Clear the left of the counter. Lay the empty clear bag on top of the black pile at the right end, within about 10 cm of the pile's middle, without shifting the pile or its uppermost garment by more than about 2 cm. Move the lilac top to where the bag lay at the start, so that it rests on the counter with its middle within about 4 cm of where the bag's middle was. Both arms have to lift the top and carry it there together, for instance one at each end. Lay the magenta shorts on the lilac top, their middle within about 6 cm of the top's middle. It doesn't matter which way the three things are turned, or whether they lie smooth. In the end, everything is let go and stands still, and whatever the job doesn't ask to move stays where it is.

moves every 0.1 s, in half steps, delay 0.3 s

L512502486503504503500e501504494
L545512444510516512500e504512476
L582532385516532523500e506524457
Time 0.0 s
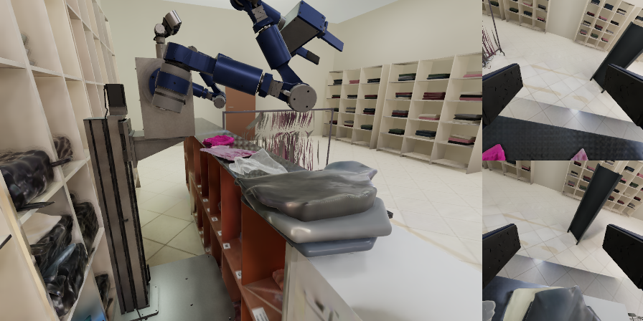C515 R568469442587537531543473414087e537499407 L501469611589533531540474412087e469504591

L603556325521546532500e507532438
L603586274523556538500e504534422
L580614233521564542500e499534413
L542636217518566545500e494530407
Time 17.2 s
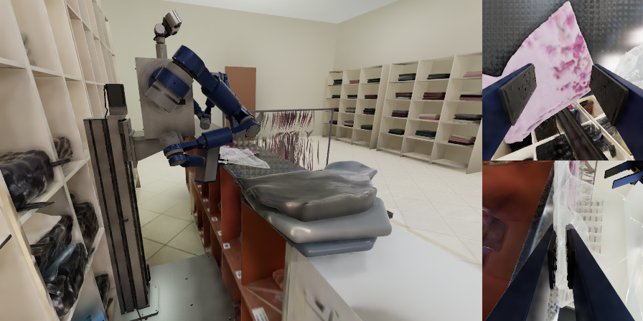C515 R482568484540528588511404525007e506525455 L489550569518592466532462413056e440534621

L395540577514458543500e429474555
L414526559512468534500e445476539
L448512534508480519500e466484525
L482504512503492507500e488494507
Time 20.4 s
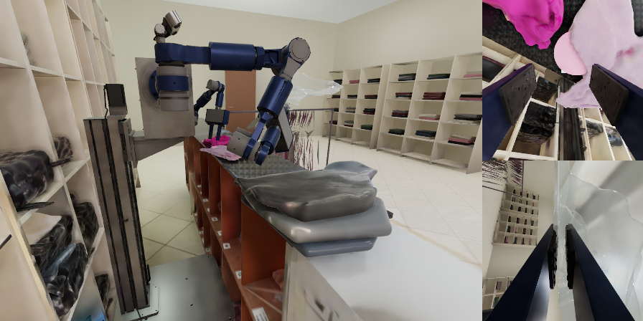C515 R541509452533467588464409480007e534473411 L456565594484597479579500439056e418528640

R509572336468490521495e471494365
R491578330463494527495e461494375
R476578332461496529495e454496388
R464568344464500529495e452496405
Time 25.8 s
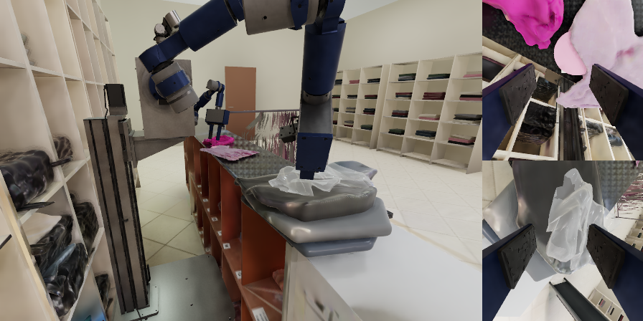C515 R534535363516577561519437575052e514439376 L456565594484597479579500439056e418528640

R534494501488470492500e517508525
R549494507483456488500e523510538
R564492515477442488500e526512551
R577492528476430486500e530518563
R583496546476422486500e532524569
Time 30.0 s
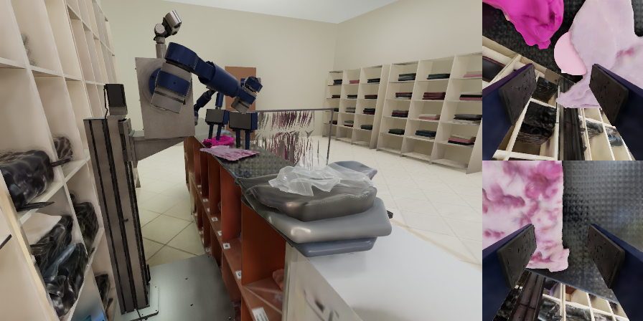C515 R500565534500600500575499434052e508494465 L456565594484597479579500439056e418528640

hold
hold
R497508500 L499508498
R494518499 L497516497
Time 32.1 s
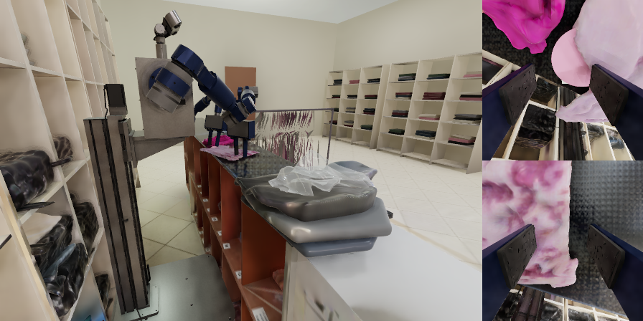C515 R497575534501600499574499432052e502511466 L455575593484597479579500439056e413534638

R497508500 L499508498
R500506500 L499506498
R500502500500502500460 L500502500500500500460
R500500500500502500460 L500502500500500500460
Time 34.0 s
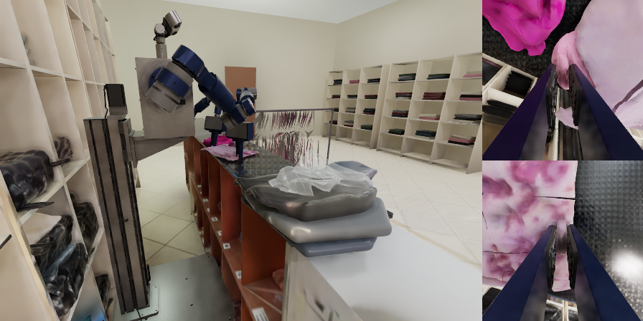C515 R496577534501600499574499433009e502512466 L455576592485597479580500440012e413534638

R497474503 L505476496
R496474501 L507476492
R494474502 L507474492
R495476504 L508476494
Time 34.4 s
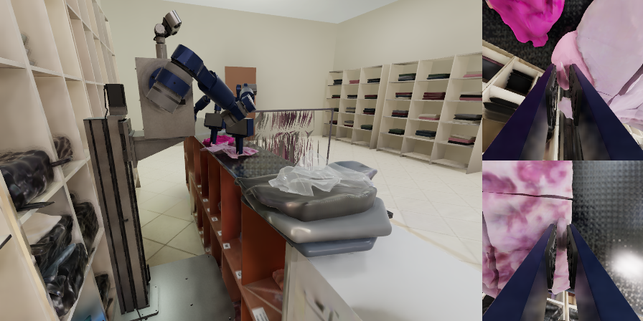C515 R496572534501600500574499432009e502510467 L455571592484597479579500439012e415532639

R499476498500502500493 L509476492500502500490
R501476494 L508474491
R499476493 L508474491499502498490
R499476493 L508478491
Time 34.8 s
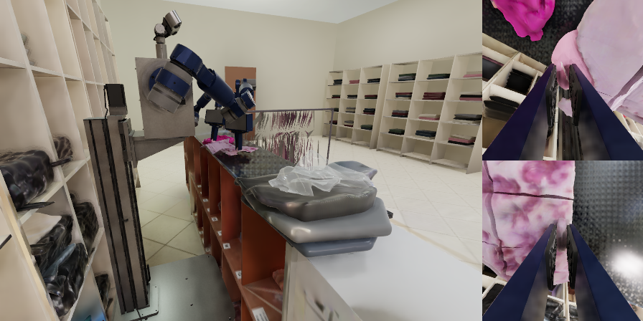C515 R495566534501600499573499432009e501506468 L456565590485597479579500439012e420529639

R502478490501502502493 L511480488
R506480485 L513478487499502498490
R507480484500502500493 L512478486
R506480485 L512480486500502500490
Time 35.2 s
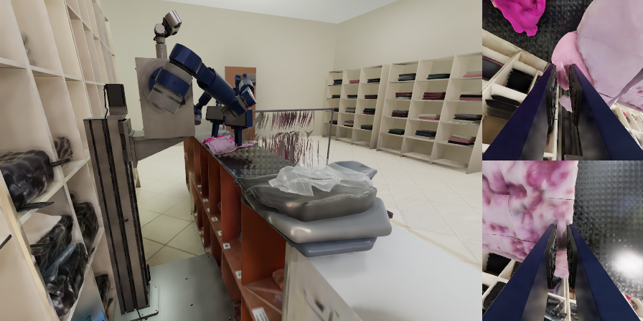C515 R495561533501600500572499431009e502505468 L458560588485597479578499438012e424526638

R506484482500502500493 L513484484499504498490
R508488478 L516488482
R508490475500502500493 L516488482499504498490
R507490477500504500493e507516492 L516488482
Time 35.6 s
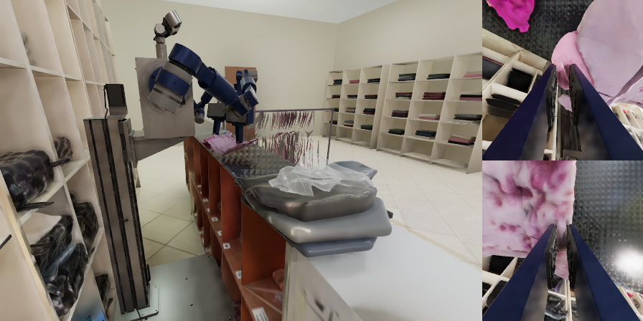C515 R496557530501600500571500429009e505505466 L461556585485597479577498436012e429524636

R508494475e504518492 L518494481499504498490
R508498475500502500493 L517498479
R510500474498504501493 L517500479499504498490
R508502475498504501493 L518500481
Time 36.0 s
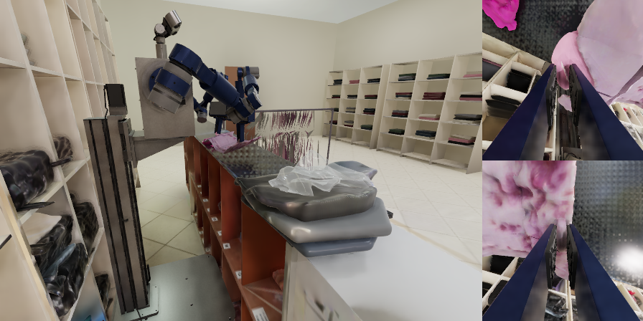C515 R498554525501600500569500427009e507507463 L464553581485596478575496434011e434523634

R508502475 L519498479499504498490
R510500474500502500493 L518498478
R510500474500504500493 L518500478499504498490
R508500475 L518500481
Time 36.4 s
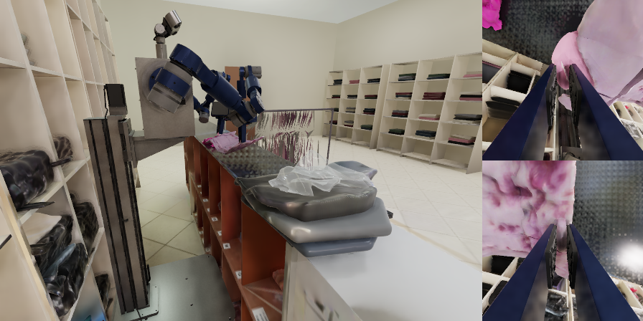C515 R500554520501600500566499425009e510510460 L468553577485596478573496431011e439523630

R508500475500502500493 L516500482499504498490
R508500475500504500493 L517500479
R508502475500504500493e503520487 L518498478499504498490
R510502474e503520487 L518498478499504498490
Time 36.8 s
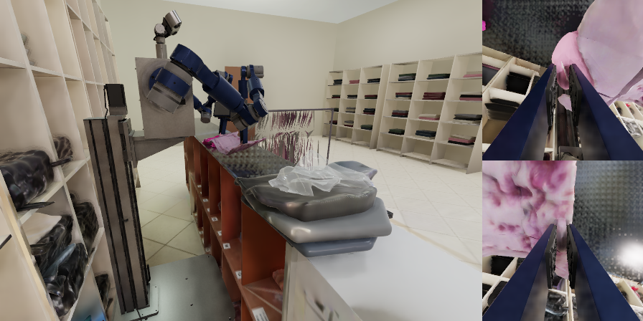C515 R502554514501600500564499423009e512513457 L471553573485596478570494429011e443523627

R510500474500504500493 L518500478499504498490
R508500475 L518500478499504498490
R508500475500502500493 L519498479499504498490
R508500475500504500493 L518498481499504498490
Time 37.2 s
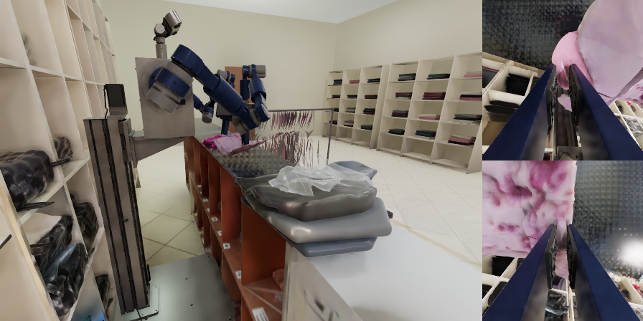C515 R503554509501600500562500421009e514517454 L475553568485596477568493427011e447522623

R508500475 L517500479499504498490
R508500475500502500493 L517500479497504500490
R508500475500504500493 L519500479497502500490
R510502477 L518500481499502498490
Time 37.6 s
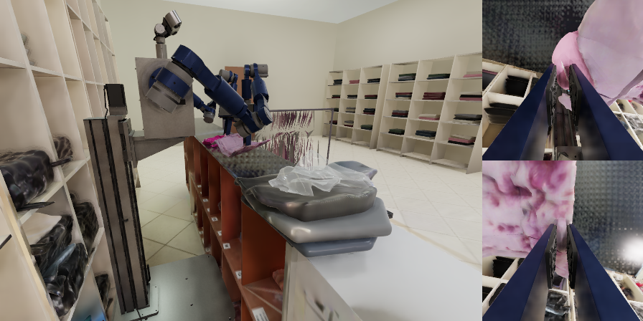C515 R505554503501600500559499419009e516519450 L479553564486596477565491425011e450522620

R510502477498502501493 L517498479499504498490
R508500475498504501493 L518498478499504498490
R508500475500504500493 L518500478499504498490
R507500477 L517500479499504498490
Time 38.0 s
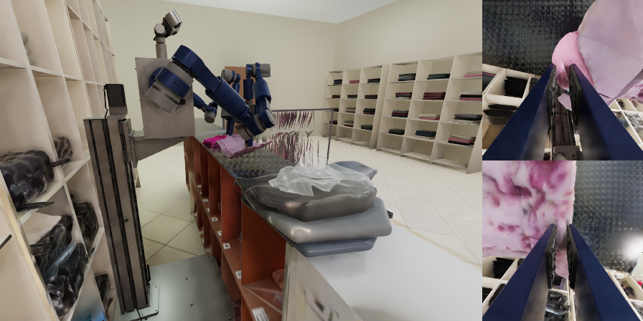C515 R507554498501600500557499418009e518521447 L483553559486596476563490423011e453521616

R507500477500502500493 L517498479499504498490
R508500475500504500493 L518498478
R510500474 L518500478499502498490
R508500475500502500493 L518500481497504497490
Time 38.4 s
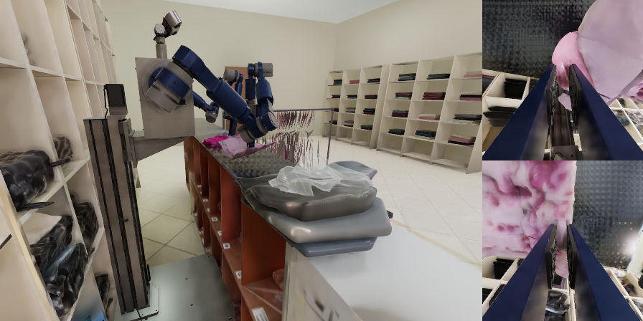C515 R509554493501600500554499416009e519523443 L486553555486596475560489421011e456520612

R508500478500504500493e516496475 L518500481497504500490
R510500477500504500493e519494472 L517498479497504500490
R510500474 L518498478
R507502477500502500493 L518500481499504498490
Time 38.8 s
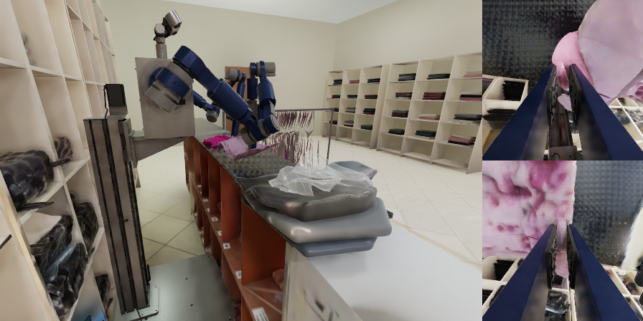C515 R511554488501600500551499414009e521524439 L490553550486596474558487420011e458519609

R508500478500504500493 L515500480
R508500478 L517498479499504498490
R507500477500504500493 L518498478
R508500475e517492471 L517500479499502498490e510504471
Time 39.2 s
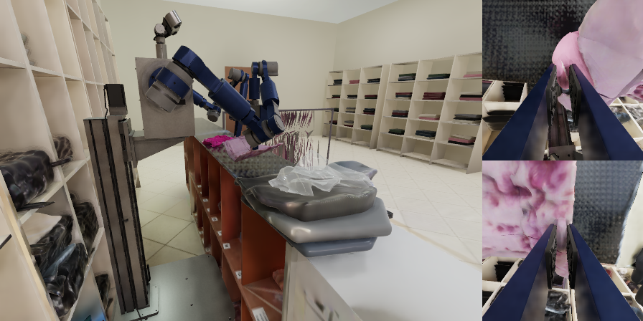C515 R513554483501600500549500413009e523524434 L494553546486595473555485418011e461518605

R510500477500502500493e519490469 L517500479499504498490e509504470
R508500475500504500493 L518498478499504498490
R508500475 L518498478499504498490
R508500478498502501493 L517500479
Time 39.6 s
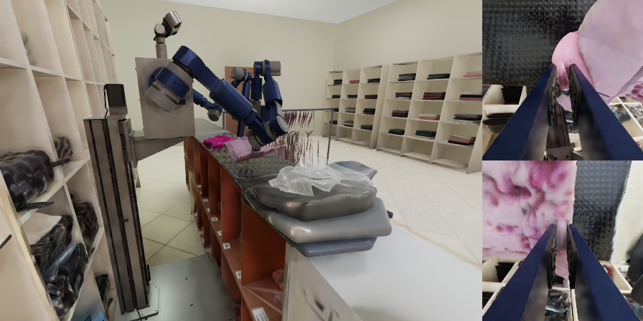C515 R514554478501600500546499411009e525525430 L498553541487595473552484416011e463517600

R508502478498504501493 L517502479497502500490
R508504478e513494469 L517502479497504500490
R507504477500502500493e515492465 L517502479499504498490
R507504477500504500493 L518502481e508502468
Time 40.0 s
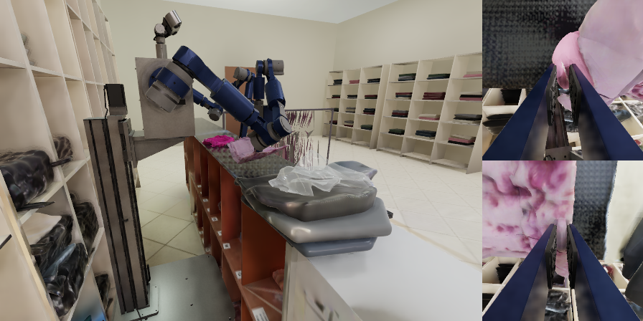C515 R516554473501600500543499410009e527525425 L501553537486595472550483415011e465516595

R508508478 L518506481499504498490e506506469
R510512477500502500493 L517510479
R508512475 L515514480498502501490
R507510479500502500493 L515510483497504500490
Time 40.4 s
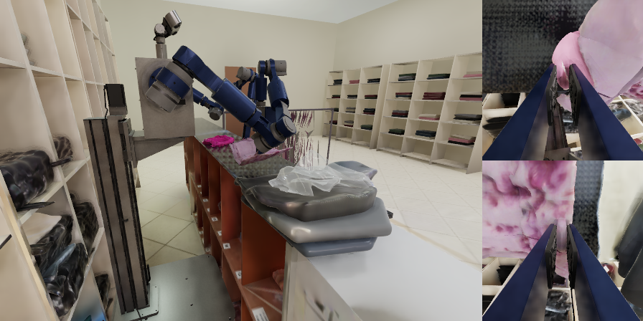C515 R518555468501600500540499408009e529525419 L505553532486595472547481414011e467515590

R506516482 L513512487
R506520482500502500493e502506468 L511518488
R506520482e502504468 L510520490500502500490
R506518482500502500493 L508520488
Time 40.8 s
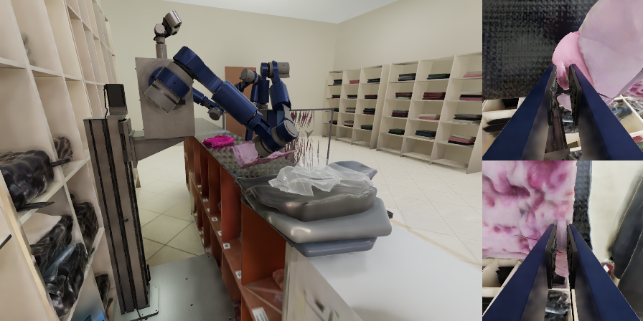C515 R519558463501600499538499408009e529527414 L508556528485594470545480413011e468515587

R502510490 L505510493e499512486
R502512493 L502510499e495516491
R504516492 L500516500499502498490
R502516490 L501516502
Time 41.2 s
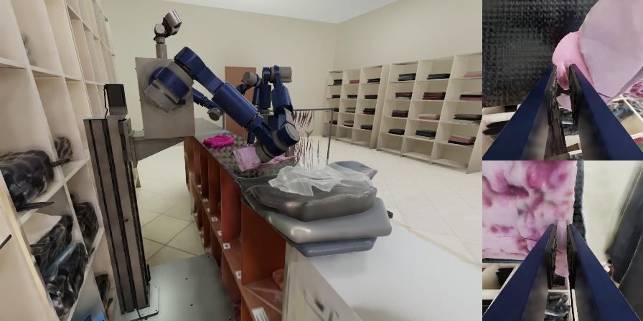C515 R520561460501600500536499407009e529529408 L510560526486595471543479412011e468516584

R502514493 L501516502
R502514493 L501514502
R502512493 L501512502
R502510496 L501510502
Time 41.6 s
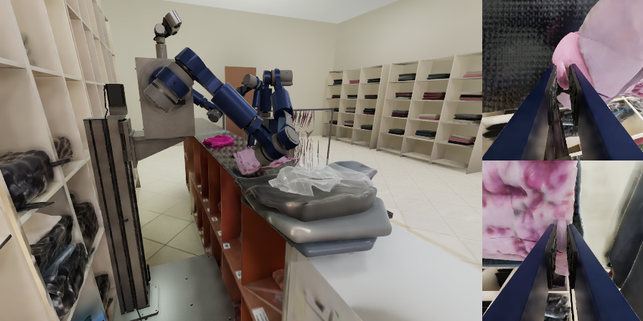C515 R521564458501600500536500407009e528530405 L510562526486594470542479412011e467518584

R500510497 L500510500
R500510497 L500510500
R502508499 L500510500
R500508500 L500508500
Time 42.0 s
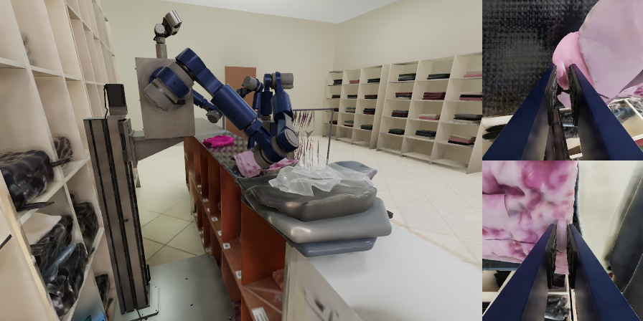C515 R521567457501600500536500407009e528532403 L511565526486594470542478412011e467520584

R499508498 L500508503
R500508497 L500508503
R502508499 L500508500
R500506500 L500508500
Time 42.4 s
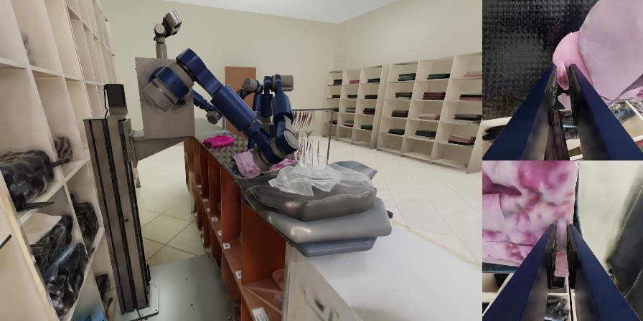C515 R521569457501600500536500407009e527533402 L511567526486594470542478412011e466521584

R500506500 L498508501
R502508499 L500508500
R502508499 L501508502
R499508498 L498506501
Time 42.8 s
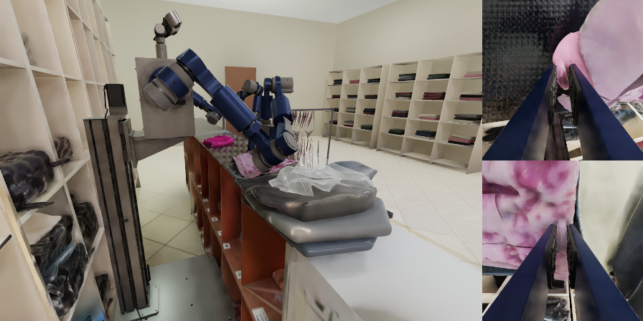C515 R521570457501600500536500407009e527533401 L511568527486594470543478412011e466522584

R499508498 L498508501
R502506499 L500506500
hold
hold
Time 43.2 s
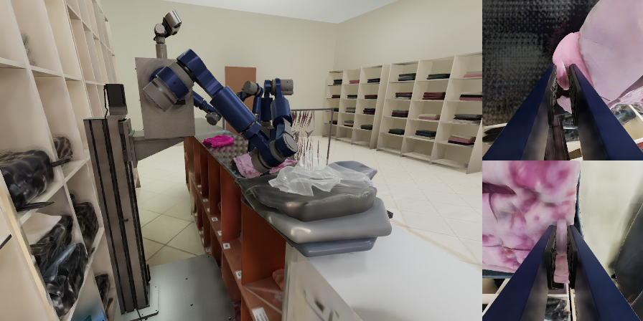C515 R521572457500600500537500407009e526534400 L511570527486594470543478412011e465523584

hold
hold
R500500500500502500518 L500500500500500500516
R500500500500502500518 L500500500500500500516
R500500500500498500507 L500500500500500500506
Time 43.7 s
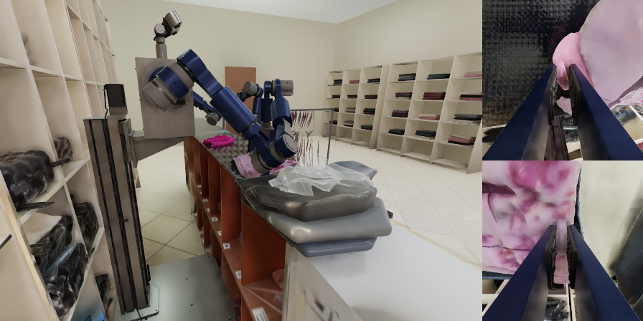C515 R522572457501600500537500407009e526534400 L511570527486594470543478412011e465523584

hold
hold
hold
R500488500500500500525 L500488503500500500524
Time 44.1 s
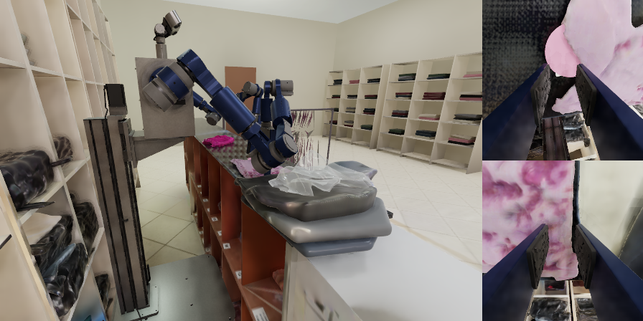C515 R522572457501600500536500407026e526534400 L511571527486594470542478412026e465523584

R500476497500500500525 L498476507500500500524
R502472496500500500506 L498474507500500500507
R500472497 L498474507
R502474499 L498474507
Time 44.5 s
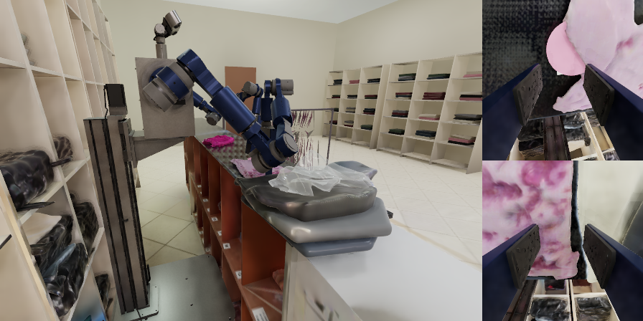C515 R522571456501600500536499407047e526534400 L510570527485594470542479412046e465523585

R502474499 L498474507
R500472497 L498472507
R500472497 L498472507
R502484499 L500484503
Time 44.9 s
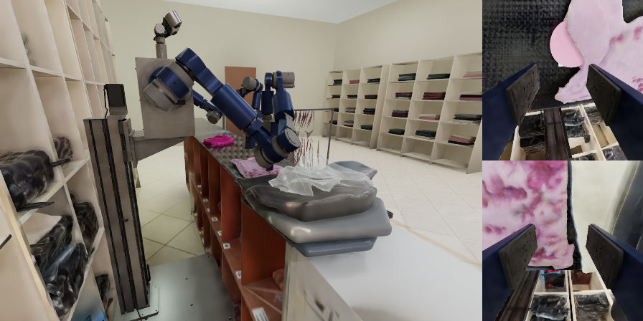C515 R522565456501600500536499407051e528531402 L509564529485594470542479412049e466520586

L500496500
hold
hold
hold
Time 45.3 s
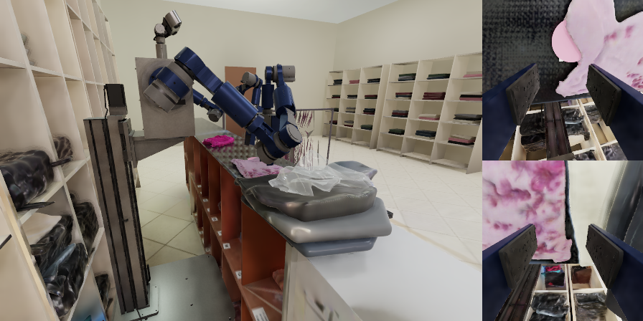C515 R522561455501600500536500407051e530528403 L509560530486594470542479412049e467518586

R512486493500500497500e507486489
R544446472504500489500e522450464
R574396445510502477500e533406430
R585352424512502467500e531370401
R574324410514500463500e513350385
R550320403516502462500e488354379
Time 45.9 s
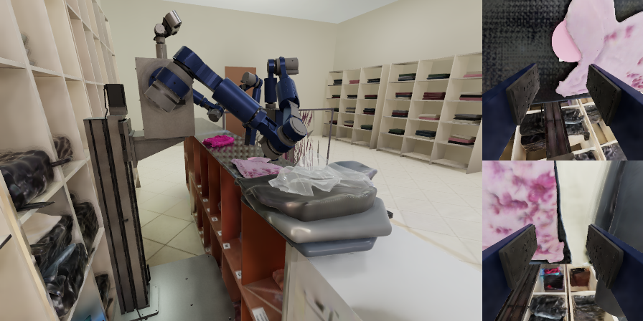C515 R528553451506600502535500407051e532520397 L509560530486594470542479412049e467518586

R526334407514502460500e466372384
R505368427512502467500e459404410
R495424453508502481500e469448445
R497470484504500492500e488482479
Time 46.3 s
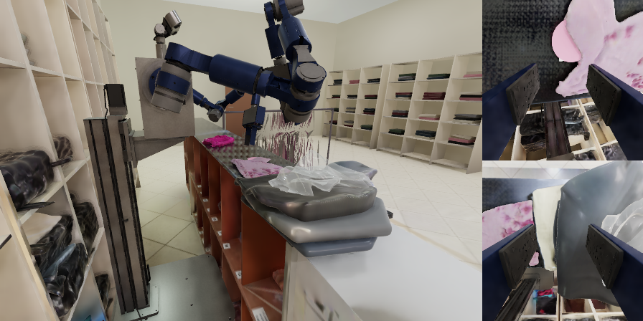C515 R541517432533594512535500406051e533492375 L509560530486594470542479412049e467518586

R500494497
hold
hold
hold
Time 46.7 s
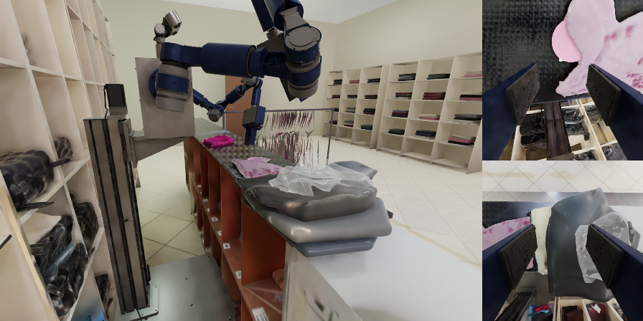C515 R541502424544588517535500406051e528481364 L509560530486594470542479412049e467518587

L508500532500496497500e495506517
L520498615502488490500e475526558
L523496707507476484500e452542600
L506496760514466479500e432546616
L484490751519466479500e427538607
L477490672516476487500e448520570
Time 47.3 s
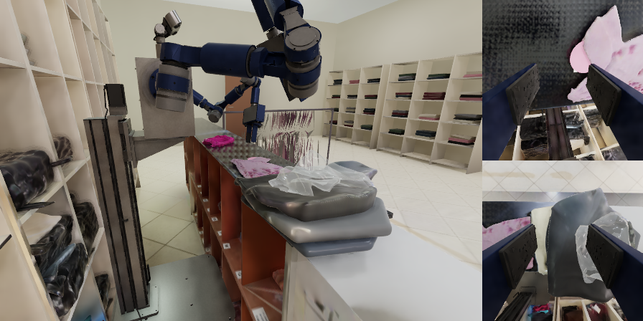C515 R541502424544588517535500406051e528481364 L512558547493595471546477414049e463521594

L487496570506490495500e479508528
L497500513
hold
hold
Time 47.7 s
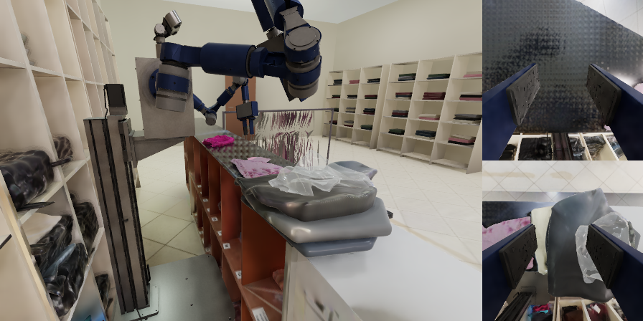C515 R541502424544588517535500406051e528481364 L510556589509598481560479423049e451528613

hold
L482510525503494503500e486508511
L435528585506478508500e450526543
L382542646513462516500e407540570
L345542671521456519500e386538579
L346528650524462517500e387526567
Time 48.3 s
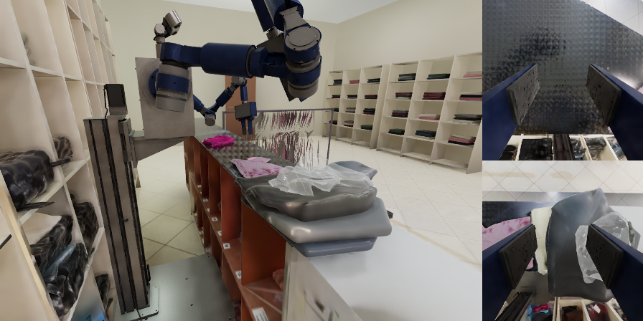C515 R541502424544588517535500406051e528481364 L506558594509598483563481425049e447530616

L392514595517476512500e423512544
L455504536507490505500e468504518
L492502506
hold
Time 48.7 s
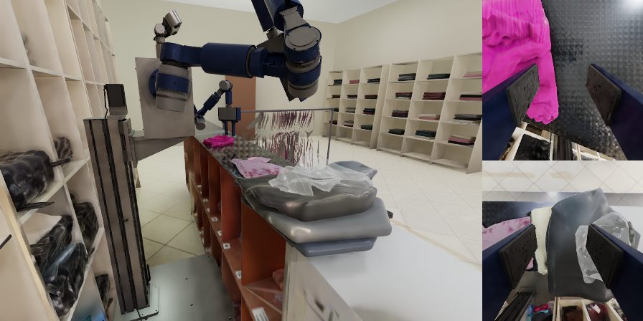C515 R541502424544588517535500406051e528481364 L477564626501600498583498444049e428536629

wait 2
L500508500
L501516502
L503518500
L503518500
